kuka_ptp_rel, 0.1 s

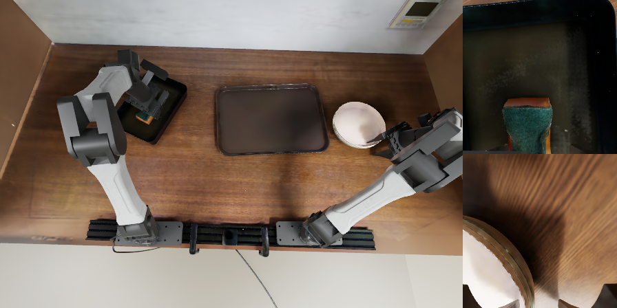R joints -52 131 99 -59 -21 9, 287 -511 25, 27 23 -94, -83 -44 -35, 46. L joints 7 123 91 -45 8 37, 423 298 33, 24 -12 -96, -52 -85 -3, 73. Camera -31 1 808, 35 -1 -94, 0 -100 1

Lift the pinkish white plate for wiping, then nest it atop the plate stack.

R: PTP_REL {A1 -0.25, A2 -3.48, A3 -1.48, A4 -0.11, A5 -0.38, A6 -0.30}
R: GRIP(45.7)
L: PTP_REL {A1 0.11, A2 -1.79, A3 1.22, A4 -3.29, A5 -0.03, A6 0.17}
L: GRIP(72.9)
